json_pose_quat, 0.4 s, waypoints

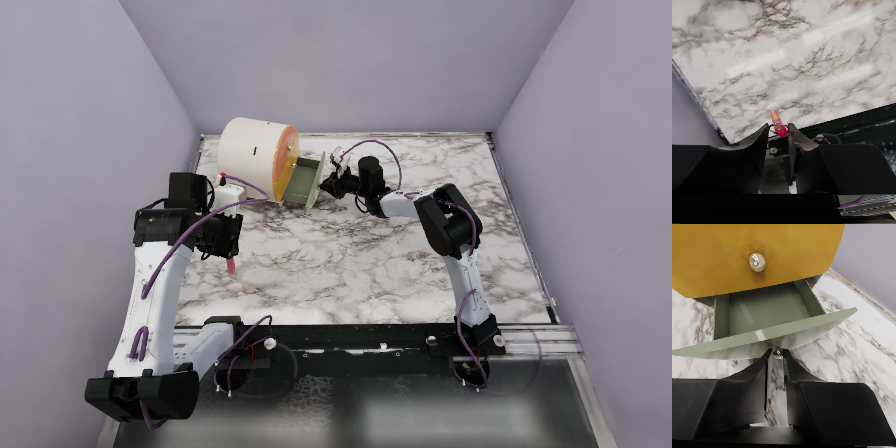R 480 72 76, 48 85 -20, 87 -49 -1, 17. L 196 295 204, 43 -14 -89, -30 -95 0, 30. Camera -113 44 852, 49 -1 -87, -1 -100 0
{"right": {"position": [0.480, 0.072, 0.076], "rotation": [0.320, -0.672, -0.389, -0.544], "gripper": 0.017}, "left": {"position": [0.196, 0.295, 0.204], "rotation": [0.038, 0.962, -0.149, 0.227], "gripper": 0.030}}

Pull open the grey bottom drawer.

{"right": {"position": [0.473, 0.054, 0.078], "rotation": [0.321, -0.678, -0.393, -0.532], "gripper": 0.001}, "left": {"rotation": [0.037, 0.962, -0.149, 0.227], "gripper": 0.015}}
